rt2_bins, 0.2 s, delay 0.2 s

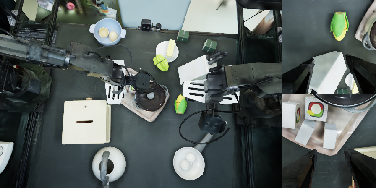R -8 -83 82, -1 8 -100, 100 0 -1, 37. L 24 194 166, 0 2 -100, -7 -100 -2, 46. Camera 162 7 754, -22 -1 -97, -6 100 0

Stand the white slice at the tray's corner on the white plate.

0 128 128 128 128 128 128 100 129 128 124 132 129 128 50
